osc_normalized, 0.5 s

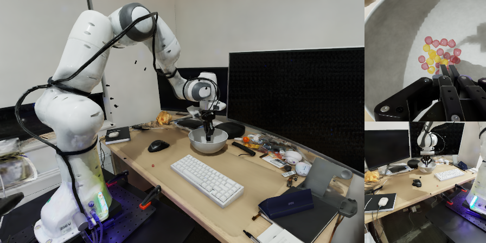R 602 -132 71, -1 -1 -100, 71 70 -1, 8. Camera -217 -560 503, 76 56 -34, 58 -81 -4

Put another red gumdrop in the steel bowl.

[0.013, -0.011, -0.025, 0.000, 0.000, 0.000, 0.99]
